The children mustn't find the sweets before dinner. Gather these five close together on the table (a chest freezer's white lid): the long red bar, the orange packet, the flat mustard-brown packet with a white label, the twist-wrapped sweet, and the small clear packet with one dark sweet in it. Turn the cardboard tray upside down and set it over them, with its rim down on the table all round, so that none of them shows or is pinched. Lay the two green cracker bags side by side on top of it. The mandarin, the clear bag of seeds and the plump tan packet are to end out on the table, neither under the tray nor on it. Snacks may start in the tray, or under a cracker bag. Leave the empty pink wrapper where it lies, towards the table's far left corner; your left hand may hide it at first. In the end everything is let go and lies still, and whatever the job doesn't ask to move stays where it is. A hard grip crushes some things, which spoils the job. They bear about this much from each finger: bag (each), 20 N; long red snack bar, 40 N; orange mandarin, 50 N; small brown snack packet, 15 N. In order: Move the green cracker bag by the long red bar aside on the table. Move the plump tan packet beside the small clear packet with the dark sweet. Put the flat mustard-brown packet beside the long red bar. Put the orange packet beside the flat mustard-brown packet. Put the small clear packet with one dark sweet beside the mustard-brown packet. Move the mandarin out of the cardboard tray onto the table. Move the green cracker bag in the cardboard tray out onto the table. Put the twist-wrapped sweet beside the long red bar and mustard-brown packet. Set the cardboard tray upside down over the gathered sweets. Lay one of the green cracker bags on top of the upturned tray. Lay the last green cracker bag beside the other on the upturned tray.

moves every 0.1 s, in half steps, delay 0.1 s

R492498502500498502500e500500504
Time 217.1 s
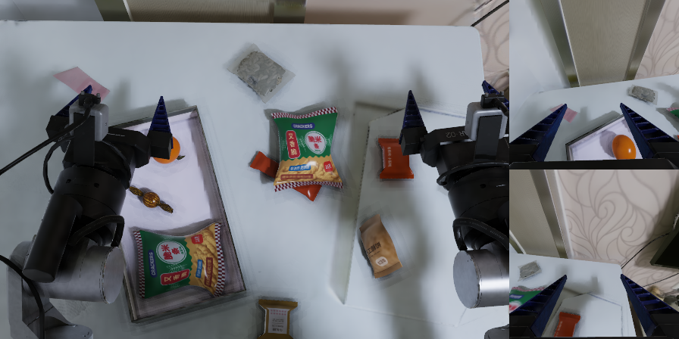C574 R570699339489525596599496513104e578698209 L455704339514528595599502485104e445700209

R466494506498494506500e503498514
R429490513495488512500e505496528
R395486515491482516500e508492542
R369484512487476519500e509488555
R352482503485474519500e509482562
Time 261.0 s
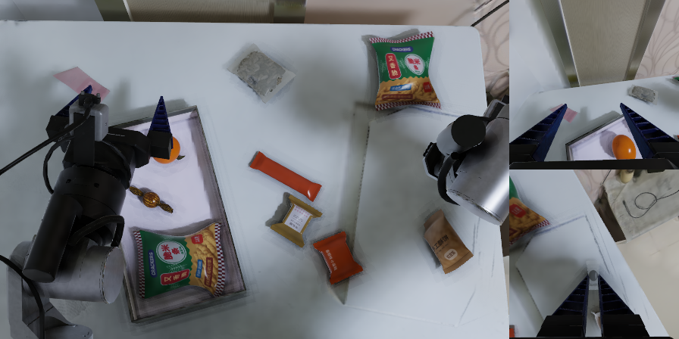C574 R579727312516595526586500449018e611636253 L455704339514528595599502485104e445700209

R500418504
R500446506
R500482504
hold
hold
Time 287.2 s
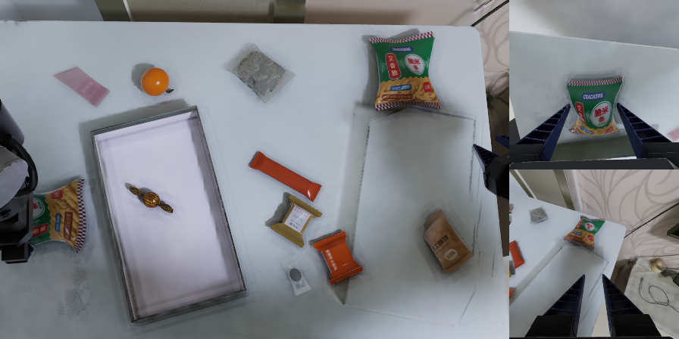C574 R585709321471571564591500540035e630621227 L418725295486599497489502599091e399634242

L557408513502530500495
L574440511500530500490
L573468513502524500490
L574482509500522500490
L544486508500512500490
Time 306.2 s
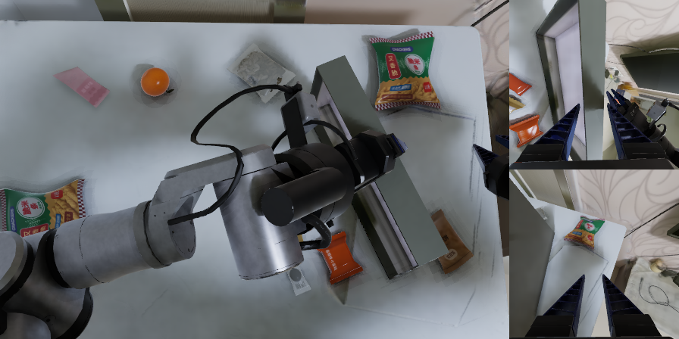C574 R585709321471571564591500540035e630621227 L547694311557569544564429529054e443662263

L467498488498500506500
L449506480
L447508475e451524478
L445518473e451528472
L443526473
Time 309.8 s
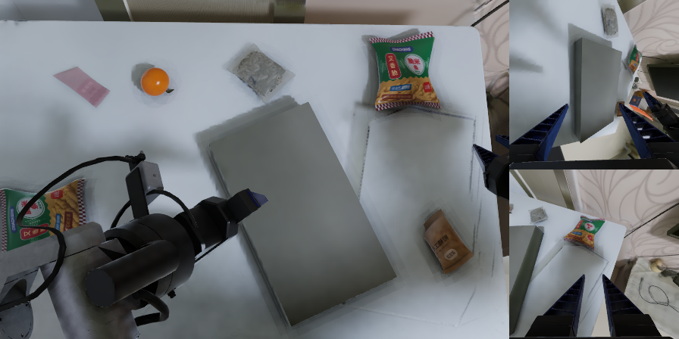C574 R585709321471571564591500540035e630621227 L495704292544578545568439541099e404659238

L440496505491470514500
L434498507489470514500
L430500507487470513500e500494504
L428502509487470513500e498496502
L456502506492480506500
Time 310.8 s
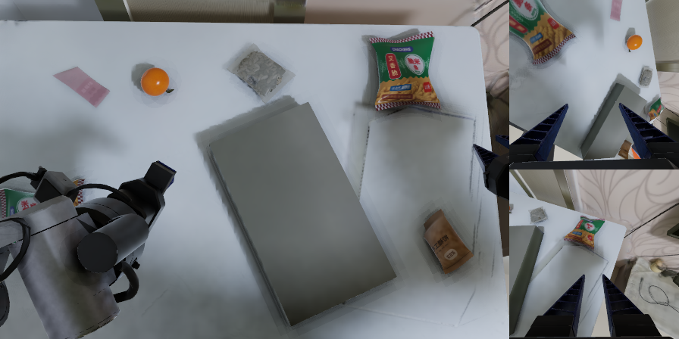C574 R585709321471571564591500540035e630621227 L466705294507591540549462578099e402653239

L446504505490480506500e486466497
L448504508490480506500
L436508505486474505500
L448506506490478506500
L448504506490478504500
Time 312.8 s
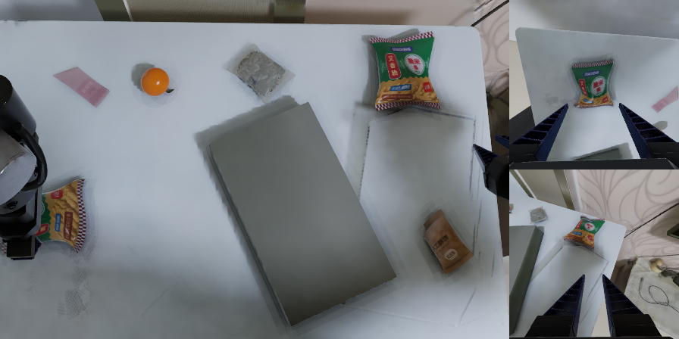C574 R585709321471571564591500540035e630621227 L425711296486599500493499600099e399639241

L488504501498494500500
L494502502
hold
hold
hold
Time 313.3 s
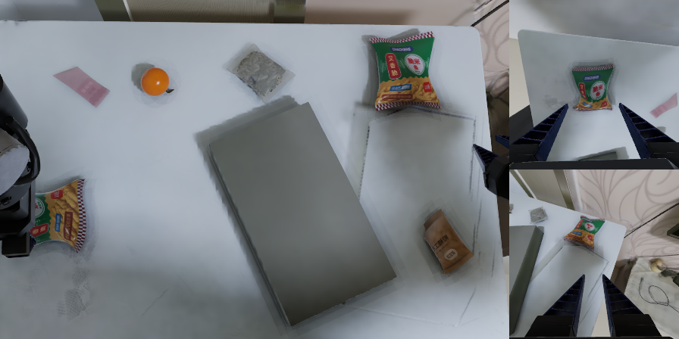C574 R585709321471571564591500540035e630621227 L423712297486599498490500599099e399638241

hold
L492530498500496500500
L484558495500494500500
L484556491
L492546496
L498546500
L500540498
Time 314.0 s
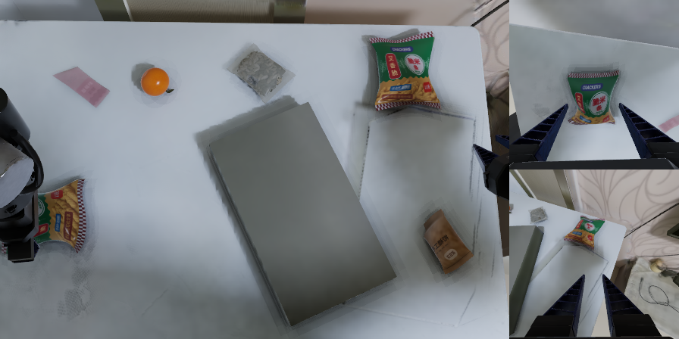C574 R585709321471571564591500540035e630621227 L420722296486599498487500599099e399641240

L500526498
L500512500500498500495
L500504500500498500495
L498500500500500500490
L498500500500500500490
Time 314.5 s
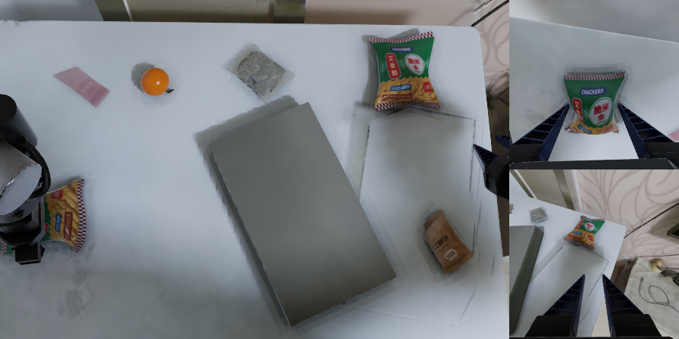C574 R585709321471571564591500540035e630621227 L421727296486599498486500599094e399644240

L500500500500500500490
L500500500500500500490
L500500500500500500490
L500500500500500500490
L500500500500500500490
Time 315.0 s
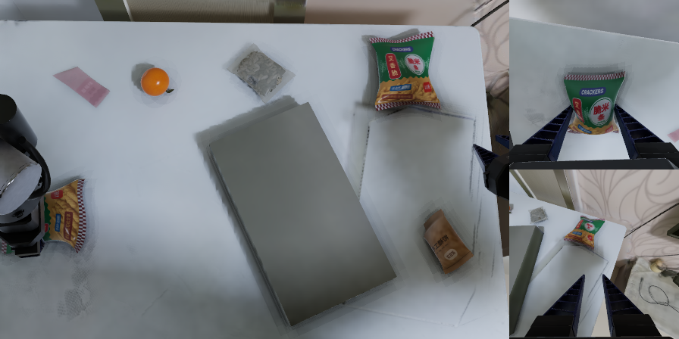C574 R585709321471571564591500540035e630621227 L421727296486599498486500599077e399644240

L500500500500500500490
L500500500500500500490
L500500500500500500490
L500500500500500500490
L500500500500500500490
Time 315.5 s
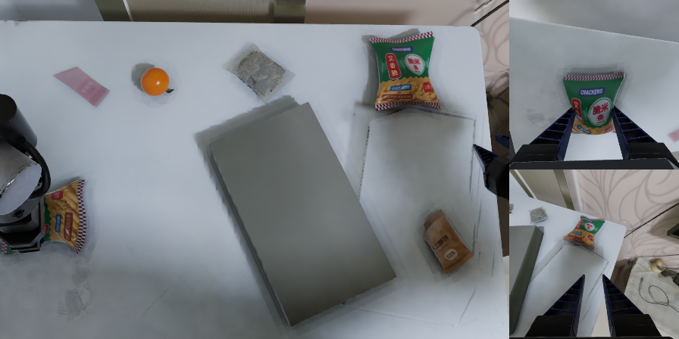C574 R585709321471571564591500540035e630621227 L421727296486599498486500599063e399644240

L500500500500500500490
L500500500500500500495
L500500500500500500495
L500480500500500500495
L500460500500500500505
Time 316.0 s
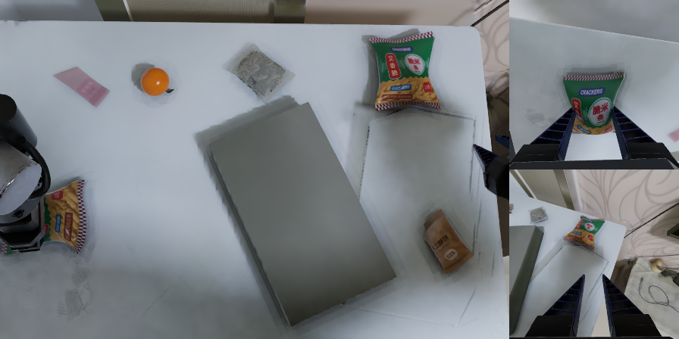C574 R585709321471571564591500540035e630621227 L420727296486599497486501599062e399644240

L502434504
L502420502
L502446504
L502482504
hold
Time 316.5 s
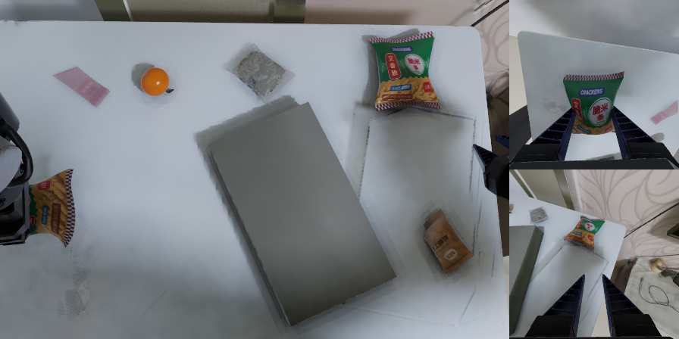C574 R585709321471571564591500540035e630621227 L420714296486599498486500599062e398638240

hold
L530492503500500498500
L560484509500498496500
L575480514502498494500
L550484510
L550488508500500498500
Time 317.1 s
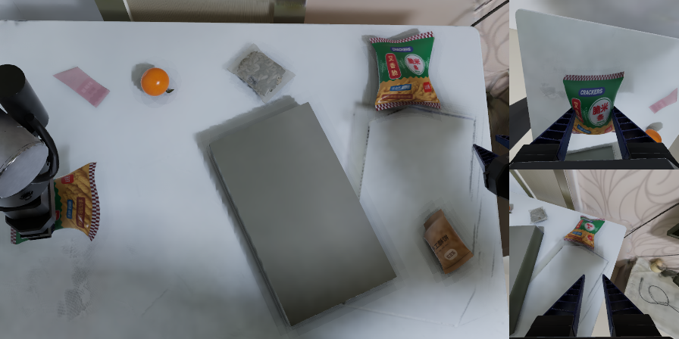C574 R585709321471571564591500540035e630621227 L430711298488599498484500599062e402639245

L562488511500498496500e525492531
L575488514e530488535
L547490512
L552492508500500498500
L560492511500496498500
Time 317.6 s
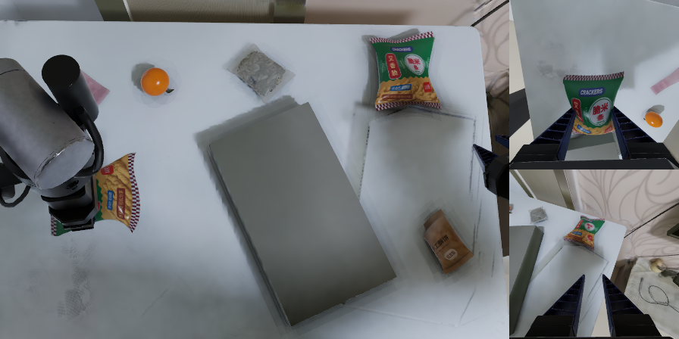C574 R585709321471571564591500540035e630621227 L444709300491600499484500599062e407638251

L573490513500498496500
L548492510e525484523
L550494510e527480523
L559494515502498498500
L575494514
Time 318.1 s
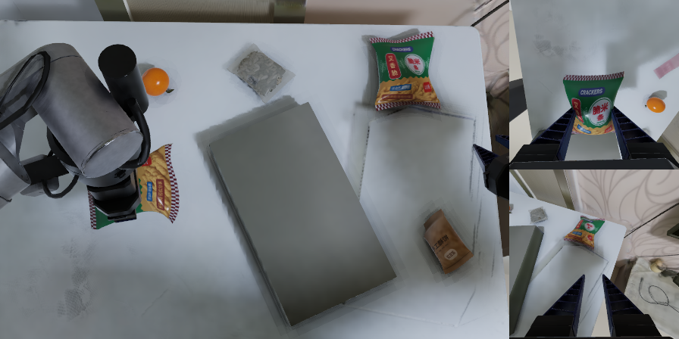C574 R585709321471571564591500540035e630621227 L460707303493600498481500598062e416637258

L548494510
L548496510500498498500
L559496513e541484524
L575496514502498496500e551482526
L547496512
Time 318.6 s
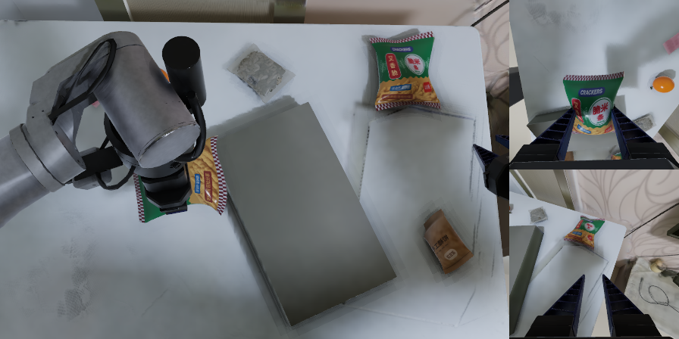C574 R585709321471571564591500540035e630621227 L476706305495600498479501598062e426637265

L548500508
L561500513500498498500
L575498514
L547498512
L548502510502498498500
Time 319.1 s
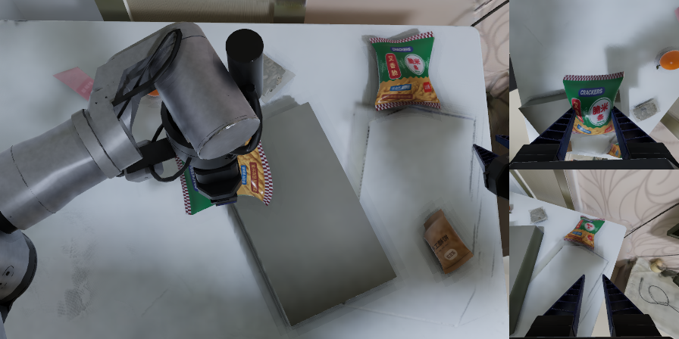C574 R585709321471571564591500540035e630621227 L491706308497600499479500598062e439636269

L557506513502496496500e548492510
L575508514500496494500e562492511
L547504512
L538514508
L536522510
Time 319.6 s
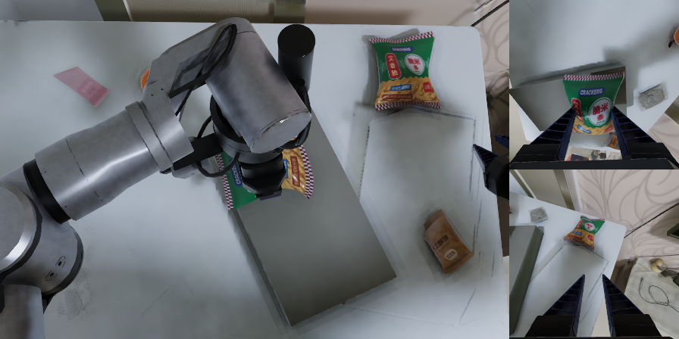C574 R585709321471571564591500540035e630621227 L504708310500600499476501597062e450636271

L538524508
L526518507
L522514505
L518510505
L514508505
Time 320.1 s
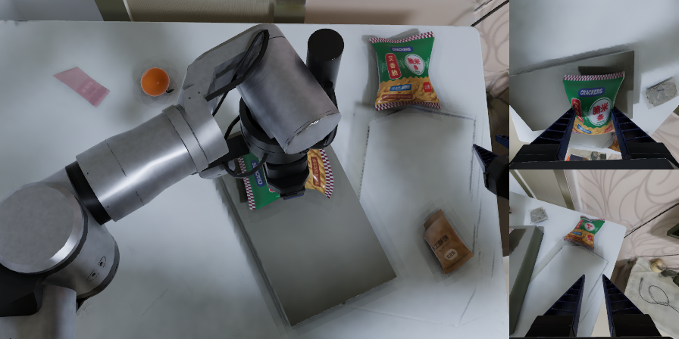C574 R585709321471571564591500540035e630621227 L511712311500600499476501597062e458638271

L508504504
L504508504
L502512504
L500516502
L500514500
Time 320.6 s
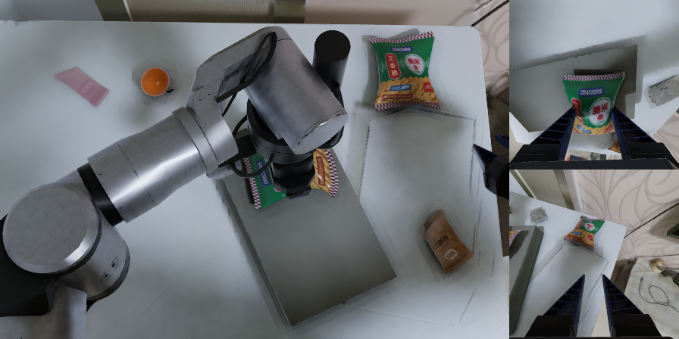C574 R585709321471571564591500540035e630621227 L513715312500600499476501597062e460639271

L500508500502500500522
L500504500500500500522
L500502500500500500514
hold
hold
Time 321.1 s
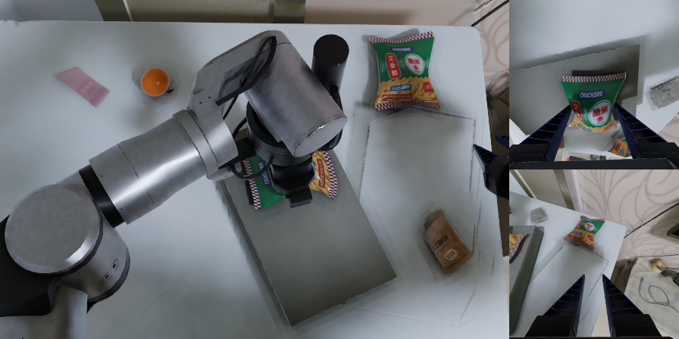C574 R585709321471571564591500540035e630621227 L513716312500600500476500597083e460640271

hold
hold
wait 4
R483500525498510498540 L500470500
R468502551496522498540 L500440500
R457496554496518500540 L502434502
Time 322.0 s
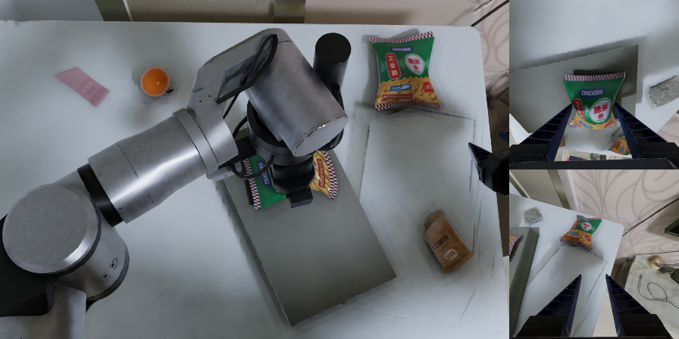C574 R583709324476572565594500535058e628623230 L513713312500600500476500597083e460639271

R463496554496516498529 L484444505
R463496560498516498517 L464448506
R455496564498514500506 L455446510
R474496543498510500500 L476464505
R474498543498510500500 L464486508
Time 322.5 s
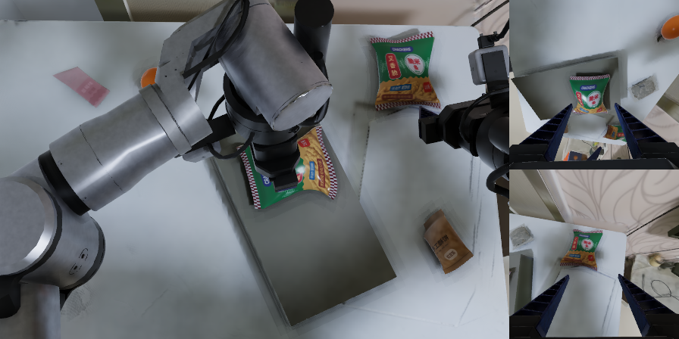C574 R574709338486575565598500521095e619630246 L507699314500600500475500597083e454632272

R470502553496514500500 L443500511
R455500562496514500500 L427504517
R474498543498510500500 L458502508
R478504535498514500500 L458510508e470492495
R480512539494520500500 L445520509e462496494
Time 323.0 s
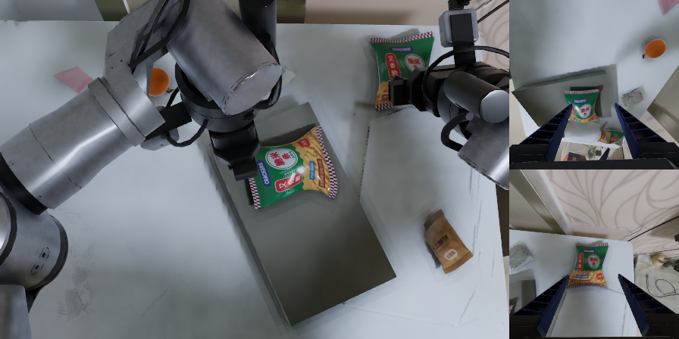C574 R566710349493577564599500511095e608633256 L495699317500600500476500597083e446631271

R468512543494520500500 L431524517
R487506531498516500500 L458518508
R495502514500506500500 L468520506
L470522507
L470522505
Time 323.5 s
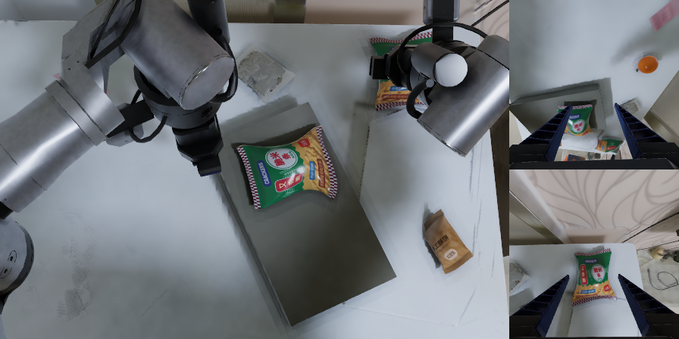C574 R562712356500579562600501499095e597636263 L484703319500600500476500597083e439631270

L478516505
L482514505
L484512503
L484510503
L486510503
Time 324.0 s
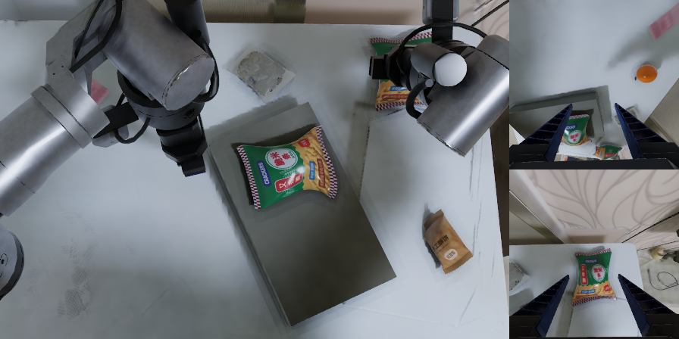C574 R562712356500579562600500499095e597636263 L479707320500600500476500597083e436633269

L486510503
L486510503
L490506502
L494502500
hold
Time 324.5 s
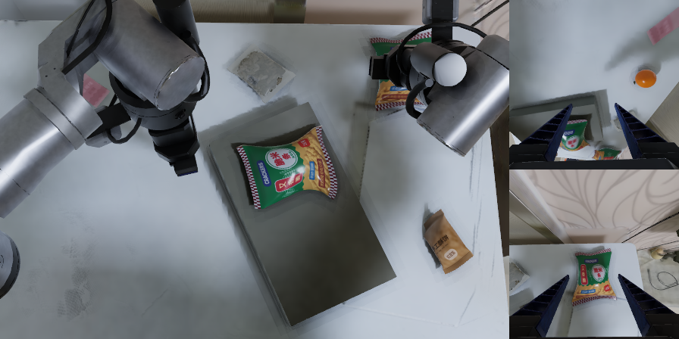C574 R562712356500579562600500499095e597637263 L476709321500600500476500597083e435634268

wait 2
R500528506500496500500
R499558514500490500500
R504558510498492500500
R506548504
R502544502
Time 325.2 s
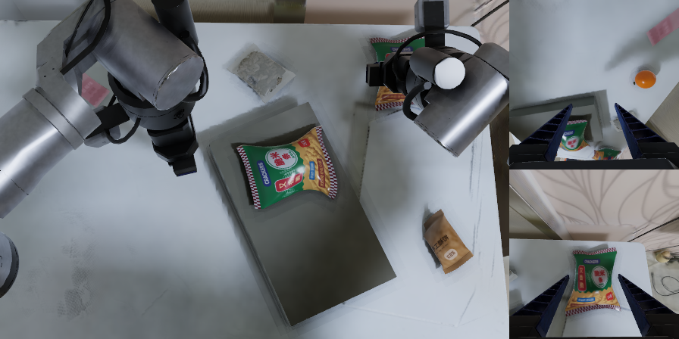C574 R562720358497579561600500504095e595641263 L476709321500600500476500597083e435634268

R502542496
R504528498
R502512500500500500495
R500506500500500500495
R500502500500500500490
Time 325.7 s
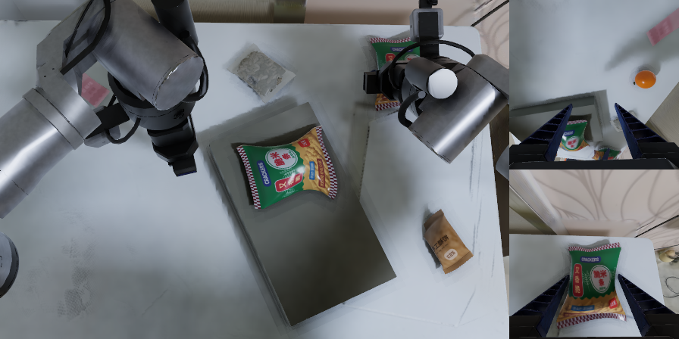C574 R562727358497579561600500504093e593645264 L476709321500600500476500597083e435634268

R500502500500500500490
R500502500500500500490
R500500500500500500490
R500500500500500500490
R500500500500500500490
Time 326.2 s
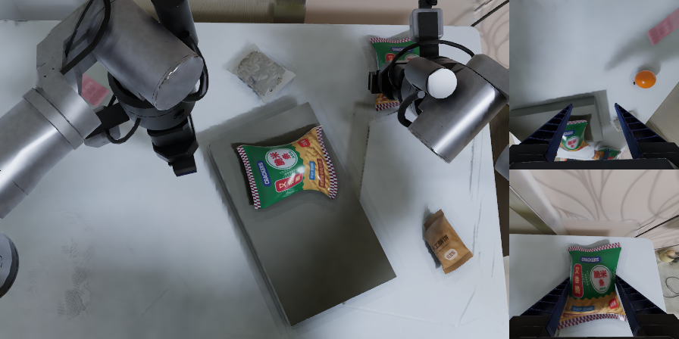C574 R562727358497579561600500504077e593645264 L476709321500600500476500597083e435634268

R500500500500500500490
R500500500500500500490
R500500500500500500490
R500500500500500500490
R500500500500500500490
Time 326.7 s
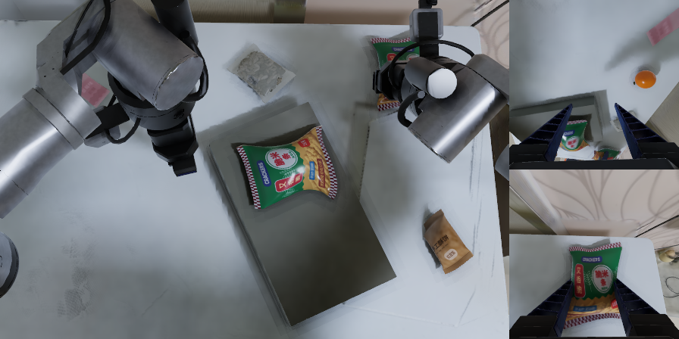C574 R562727358497579561600500504064e593645264 L476709321500600500476500597083e435634268

R500500500500500500490
R500500500500500500495
R500500500500500500495
R500480500500500500495
R500460500500500500505
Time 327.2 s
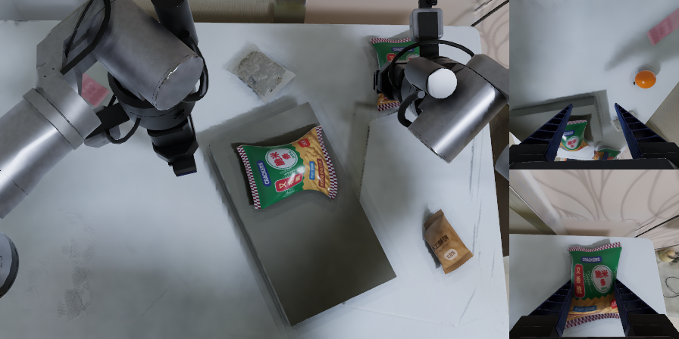C574 R562727358497579561600500505063e593644264 L476709321500600500476500597083e435634268

R500430504
R500416502
R498442504
R498478504
hold
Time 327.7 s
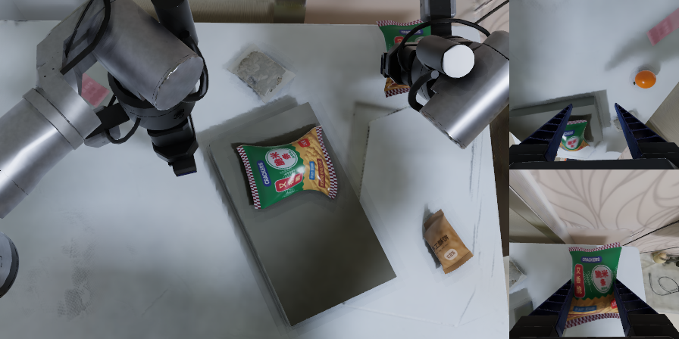C574 R562714358497579562600500504063e596637263 L476709321500600500476500597083e435634268

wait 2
R494494490500484500500
R489488481498468500500
R487482471498464500500
R482480467498464500500
R474478457498462500500
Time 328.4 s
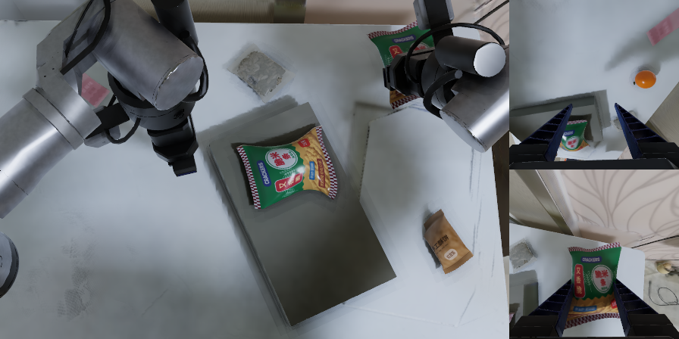C574 R560712354487580559597499523063e601636261 L476709321500600500476500597083e435634268

R474476453498464500500
R470476447496462500500
R467476440496462500500
R467476438498466500500
R467478438498466500500
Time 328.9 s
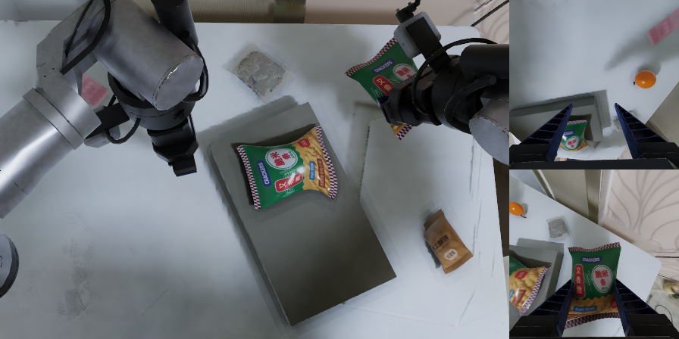C574 R551706340467582547582500558063e609632256 L476709321500600500476500597083e435634268

R478484457498476500500
R480486457500478498500
R473484445498472498500
R474486453498476500500
R476486457500478498500
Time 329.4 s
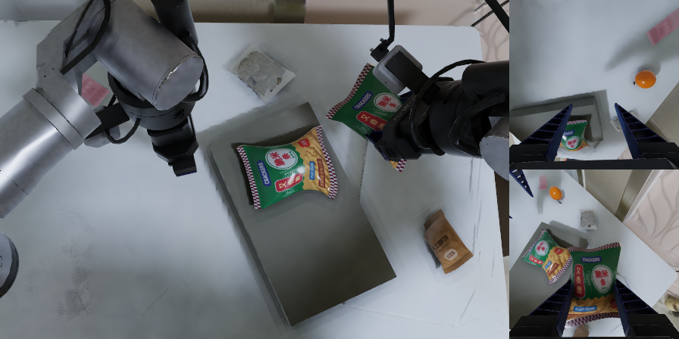C574 R544702327457583536565500576063e613629253 L476709321500600500476500597083e435634268

R473488445498472498500
R474488453498476500500
R476488455500476498500
R473490443500470498500
R476492453500476498500
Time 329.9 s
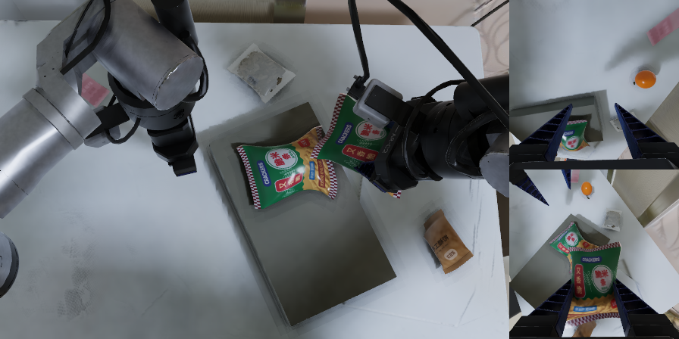C574 R537699314451584525545500589063e614628251 L476709321500600500476500597083e435634268

R478494455500476498500
R471496443498468498500
R478496459498478500500
R476502461500478498500
R470506447500468498500
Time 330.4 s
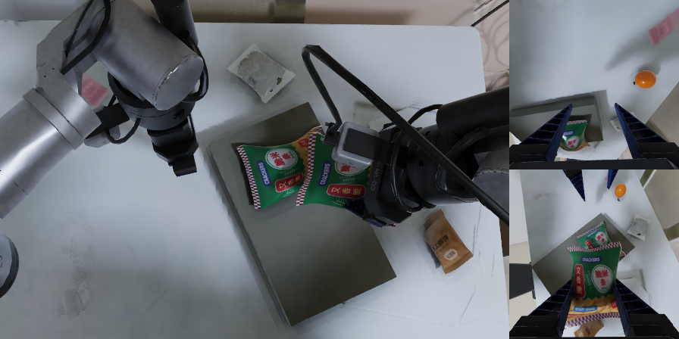C574 R531698302448585513524500597063e614628251 L476709321500600500476500597083e435634268

R467510438500460498500
R472516447500462496500
R474526453498462496500
R478532457498462498500e479532517
R487540471500476498500e486534509
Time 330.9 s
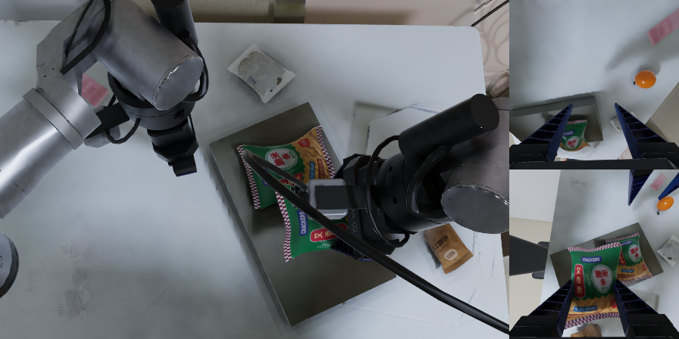C574 R524703289449586495489500599063e610631254 L476709321500600500476500597083e435634268

R491540484500488500500
R493534488500492500500
R496530490500494500500
R496524492500494500500
R498520494
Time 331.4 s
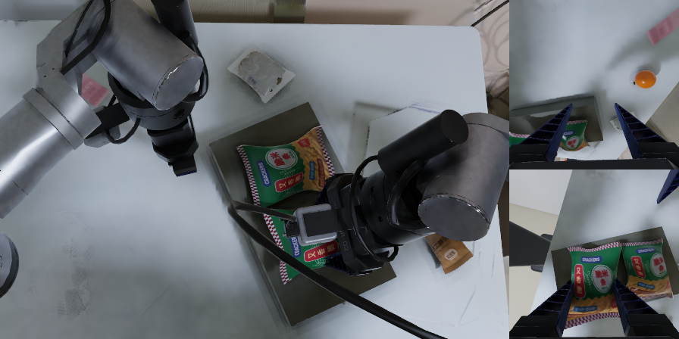C574 R522711285451586489478499598063e608637256 L476709321500600500476500597083e435634268

R498514496500498500500
R498514498
R498516500
R500518500
R502514500
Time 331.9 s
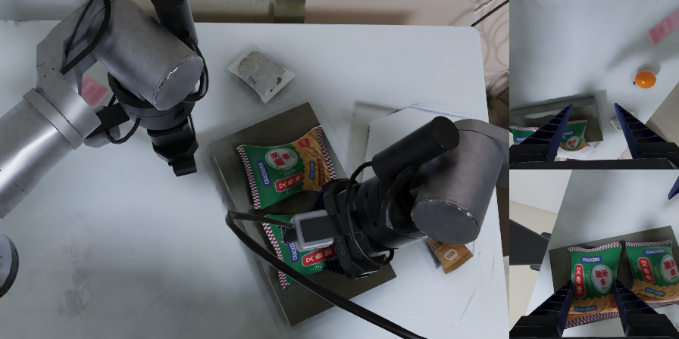C574 R522714284451586489476499597063e608639256 L476709321500600500476500597083e435634268

R500508500498500500522
R500504500500500500522
R500502500500500500514
hold
hold
